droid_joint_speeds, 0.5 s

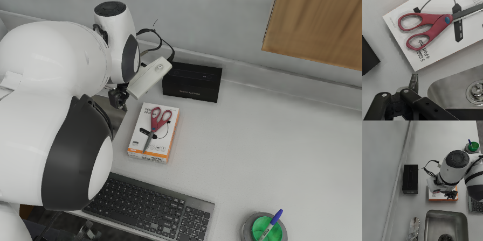R joints -20 20 25 -118 -14 137 -51, 589 46 137, 2 -2 -100, -92 40 -3, 82. Camera 81 -245 911, 52 14 -84, 27 -96 0

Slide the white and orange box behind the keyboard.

[0.01, 0.01, -0.01, 0.01, 0.02, -0.01, -0.01, 0.02]
